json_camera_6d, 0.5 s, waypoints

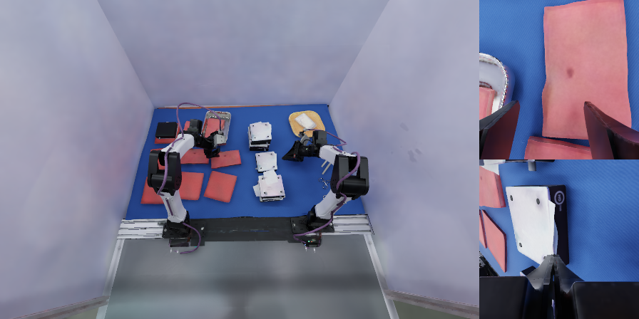R 242 -13 1013, -72 -3 70, 64 35 68, 0. L -119 -54 1034, 71 15 69, 12 94 -32, 64. Camera 955, 0 -47 -88
{"right": {"position": [0.242, -0.013, 1.013], "rotation": [0.268, -0.936, 0.230, 0.644, 0.351, 0.679], "gripper": 0.000}, "left": {"position": [-0.119, -0.054, 1.034], "rotation": [0.695, -0.307, -0.650, 0.115, 0.940, -0.321], "gripper": 0.064}}

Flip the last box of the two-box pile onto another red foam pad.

{"right": {"position": [0.232, -0.006, 1.039], "rotation": [0.163, -0.946, 0.282, 0.644, 0.318, 0.695], "gripper": 0.000}, "left": {"position": [-0.039, -0.037, 1.018], "rotation": [0.586, -0.364, -0.724, 0.110, 0.921, -0.373], "gripper": 0.063}}
